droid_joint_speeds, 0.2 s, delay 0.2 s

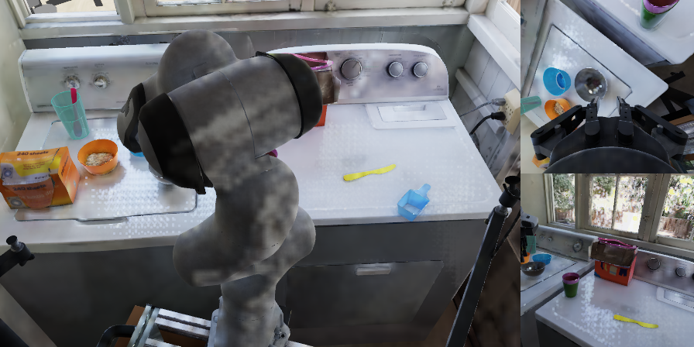R joints 32 -21 10 -161 16 154 18, 311 277 163, 14 20 -97, -54 -80 -24, 36. Camera -413 -142 959, 66 18 -73, 25 -97 -1

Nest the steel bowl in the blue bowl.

[0.00, 0.00, 0.00, 0.00, 0.00, 0.00, -0.01, 0.58]
